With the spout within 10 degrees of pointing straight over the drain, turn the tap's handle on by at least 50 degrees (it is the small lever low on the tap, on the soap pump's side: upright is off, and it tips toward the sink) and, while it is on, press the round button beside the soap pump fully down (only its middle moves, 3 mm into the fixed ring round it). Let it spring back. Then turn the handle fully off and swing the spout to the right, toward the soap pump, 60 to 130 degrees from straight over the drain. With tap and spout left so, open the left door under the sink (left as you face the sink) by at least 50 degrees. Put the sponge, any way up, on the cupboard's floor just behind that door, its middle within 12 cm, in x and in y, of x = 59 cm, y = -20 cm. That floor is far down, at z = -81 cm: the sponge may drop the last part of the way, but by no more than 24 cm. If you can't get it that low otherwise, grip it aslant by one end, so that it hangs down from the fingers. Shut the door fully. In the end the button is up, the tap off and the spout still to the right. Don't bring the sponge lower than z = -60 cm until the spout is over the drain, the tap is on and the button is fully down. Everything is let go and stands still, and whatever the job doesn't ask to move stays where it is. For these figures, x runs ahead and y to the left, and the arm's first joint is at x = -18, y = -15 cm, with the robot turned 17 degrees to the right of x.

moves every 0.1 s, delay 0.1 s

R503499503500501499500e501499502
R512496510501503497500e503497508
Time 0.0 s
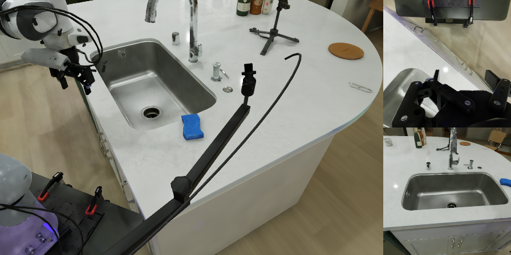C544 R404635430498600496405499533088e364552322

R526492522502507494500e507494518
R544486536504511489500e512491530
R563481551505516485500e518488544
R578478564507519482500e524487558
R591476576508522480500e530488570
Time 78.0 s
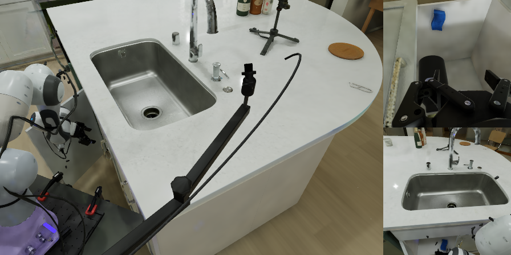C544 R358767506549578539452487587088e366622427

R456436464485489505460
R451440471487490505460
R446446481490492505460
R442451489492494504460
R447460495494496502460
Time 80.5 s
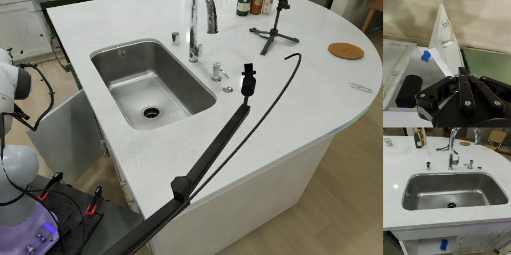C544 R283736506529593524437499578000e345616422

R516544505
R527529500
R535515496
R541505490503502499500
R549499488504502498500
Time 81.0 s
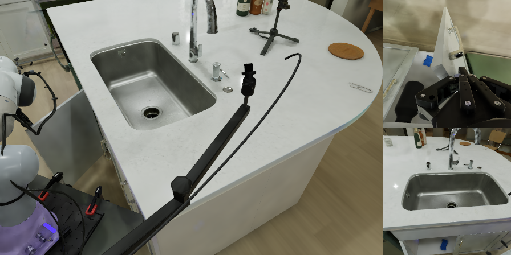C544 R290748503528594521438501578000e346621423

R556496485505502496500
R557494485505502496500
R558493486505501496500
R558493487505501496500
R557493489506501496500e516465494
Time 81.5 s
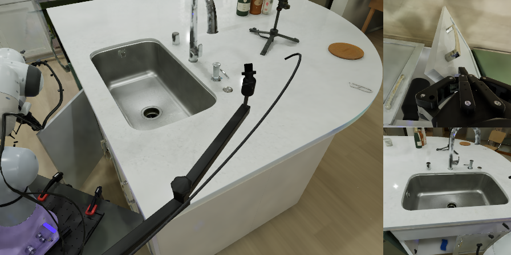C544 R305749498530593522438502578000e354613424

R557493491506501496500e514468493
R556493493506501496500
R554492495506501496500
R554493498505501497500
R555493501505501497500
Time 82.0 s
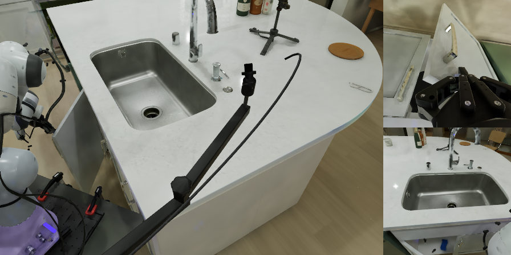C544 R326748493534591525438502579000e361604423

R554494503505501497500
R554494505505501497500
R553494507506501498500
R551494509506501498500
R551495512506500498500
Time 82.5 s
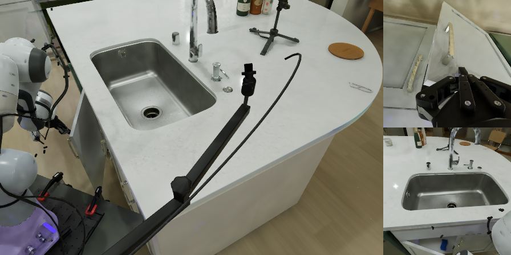C544 R345748494537589527439502579000e367599422

R551495514505500497500
R549495516505500497500
R547495517505500498500
R542496517505500498500
R536496517504500499500
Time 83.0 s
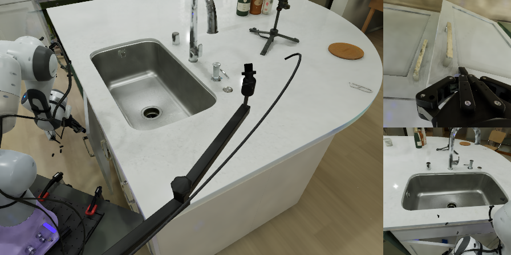C544 R360748497540587528439502579000e373598421

R530496516504500499500
R524497516503499499500
R519497517503498499500
R516497517503498499500
R514497517503497499500
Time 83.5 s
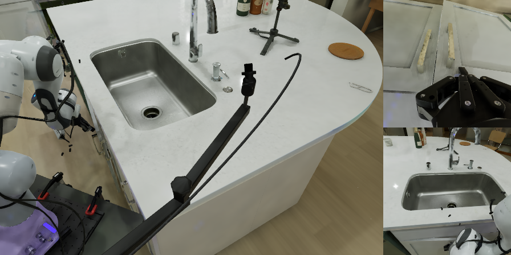C544 R370747499541587529441501580000e377598421

R513498517503497499500
R513498517503497499500
R513499517503498499500
R512499517502498499500
R510499516502498499500
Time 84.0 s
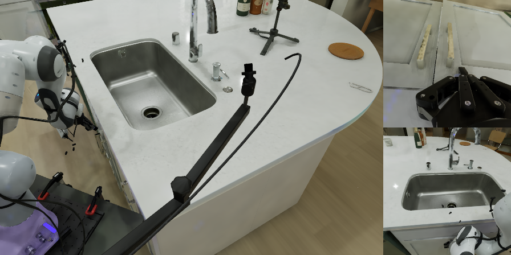C544 R373747500541587529440501580000e378598421

R507500514502498499500
R505501513502498499500
R504501512502498499500
R504501512502498499500
R504501512502498499500
R504502511
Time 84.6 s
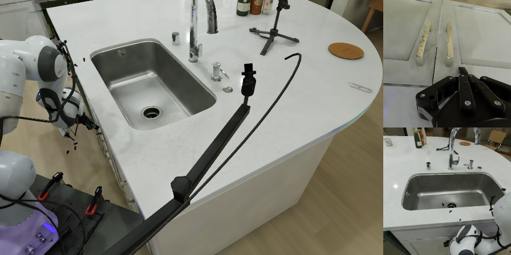C544 R375746502541586530440501580000e378598421

R502503509
R501504505
R501503504
R502503504
R502502503
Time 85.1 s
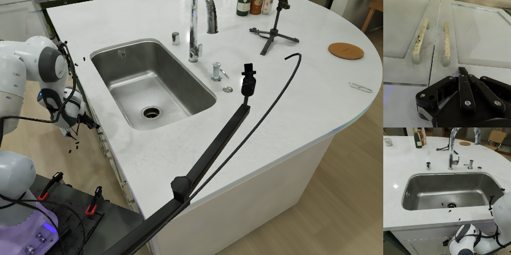C544 R375747503540586531439500579000e378599422

R502500502
R503499502
R503499501
R503498501
R503498501
R503498501
R503498501
R503498501
R503498501
R488483493501501500540
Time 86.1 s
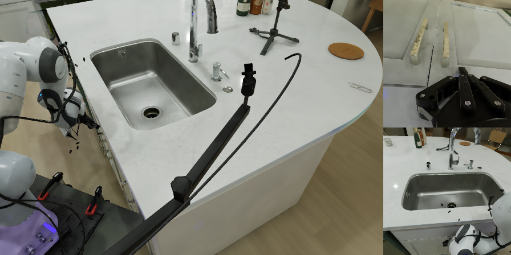C544 R375747504540586531438500579000e378599422

R473467484501501500540
R463448477500501500540
R455434468499501500540
R462447465498501500540
R474465466497500500540
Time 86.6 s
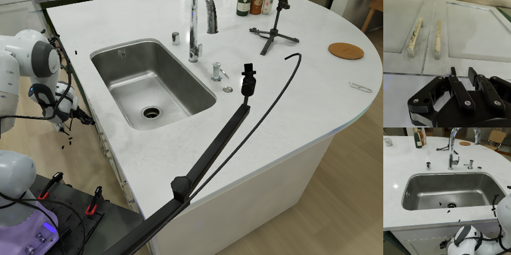C544 R366733504541584535439497579040e375592418

R486484468496500500540
R492497471495501501539
R493501474495501502529
R492501477496501502520
R492499482497501502511
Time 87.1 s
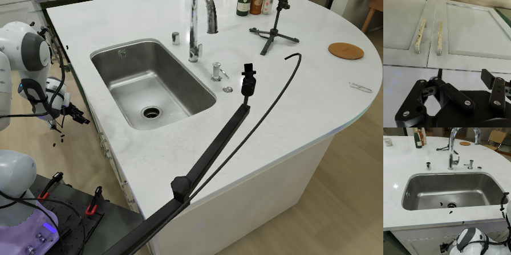C544 R364730499542585533439499579086e373585415

R493497488
R496496494
R499497498
hold
R501501502
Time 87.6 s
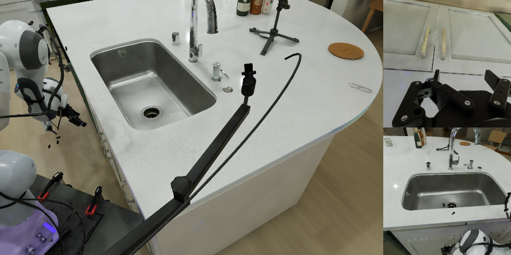C544 R362729496540586532439499579088e374583413

R500502502
R499502502
R499502502
R499502502
R499502502
R499502502
R499502502
R499502502
R499502502
R499502502
R499502502
R499502502
R499502501
R500501501
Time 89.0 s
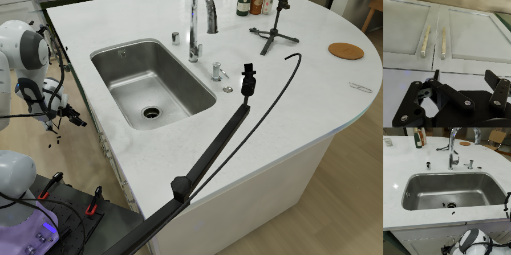C544 R362729496541586532439499579088e374584414

hold
hold
hold
hold
hold
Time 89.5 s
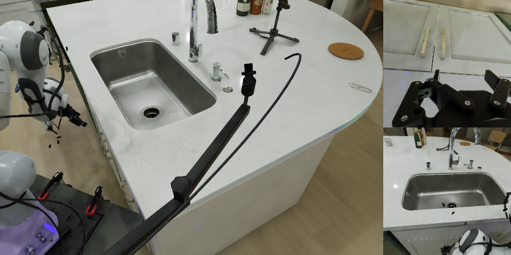C544 R362729497541586532439499579088e374584414

done
